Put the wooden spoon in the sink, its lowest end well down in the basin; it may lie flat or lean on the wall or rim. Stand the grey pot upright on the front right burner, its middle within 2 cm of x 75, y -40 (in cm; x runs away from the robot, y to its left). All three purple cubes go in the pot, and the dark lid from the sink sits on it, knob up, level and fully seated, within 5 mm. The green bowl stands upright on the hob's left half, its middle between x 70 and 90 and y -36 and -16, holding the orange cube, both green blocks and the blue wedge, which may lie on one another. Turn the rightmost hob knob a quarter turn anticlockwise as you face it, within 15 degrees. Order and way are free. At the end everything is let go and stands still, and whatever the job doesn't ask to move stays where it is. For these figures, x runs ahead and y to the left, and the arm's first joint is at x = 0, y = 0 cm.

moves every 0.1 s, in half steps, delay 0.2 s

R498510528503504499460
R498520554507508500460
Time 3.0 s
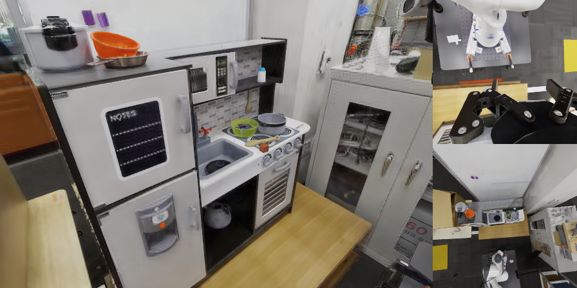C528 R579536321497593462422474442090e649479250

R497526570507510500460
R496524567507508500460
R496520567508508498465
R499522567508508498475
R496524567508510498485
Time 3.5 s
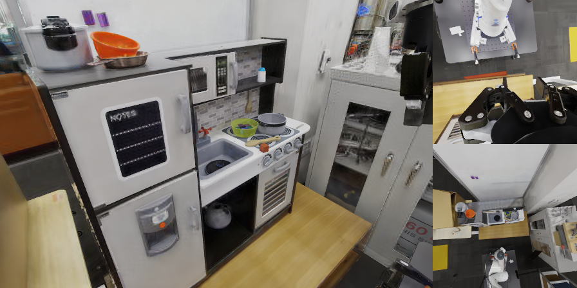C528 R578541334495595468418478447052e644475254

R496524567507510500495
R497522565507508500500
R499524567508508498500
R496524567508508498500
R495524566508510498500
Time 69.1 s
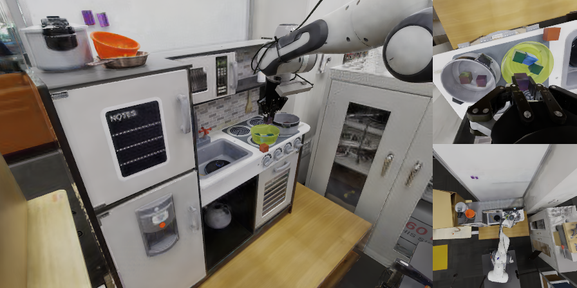C528 R548595468491598515411498455025e591509345

hold
hold
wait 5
R523492513501512498490
R547486526502524497490
R562486536501530496490
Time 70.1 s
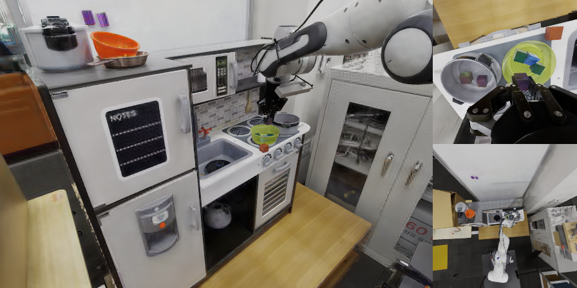C528 R549595469492598516410499456025e591510346

R559492534499530497490
R553504535501528498490
R554510534501528498490
R549528528499526497490
R541538525499522497490
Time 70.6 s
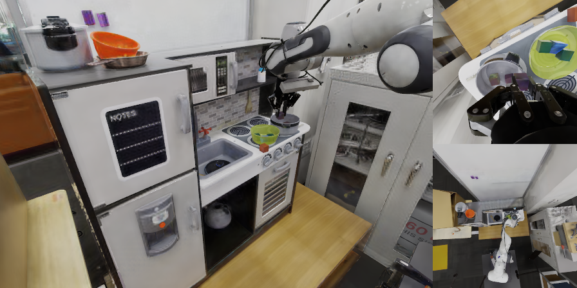C528 R564593478499598519402503482025e593515349

R519528515500512500490
R509526508502506501490
R505526503501506503490
R508536503
R506528506
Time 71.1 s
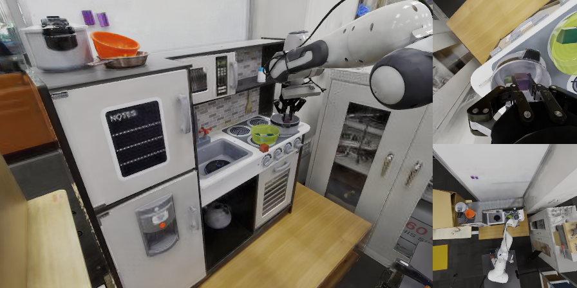C528 R571601482503598519400504496025e594522353

R502516504500502500490
R500512500
R498516499
R500516500
R500510500
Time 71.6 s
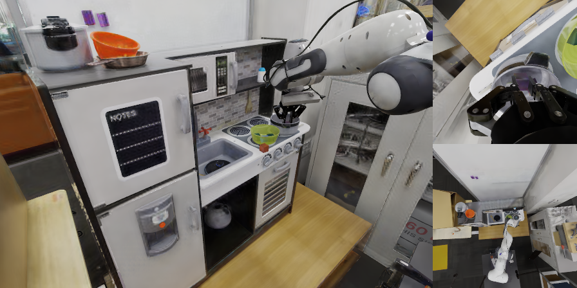C528 R572607482504598519400504498025e594525354

R500510500
R500514500
R500512500
R499506502
hold
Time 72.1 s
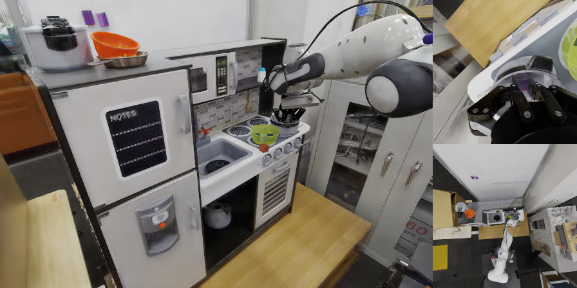C528 R572611483504598519400505498025e594526354

hold
hold
hold
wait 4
R500500500500500500514
R500500500500500500507
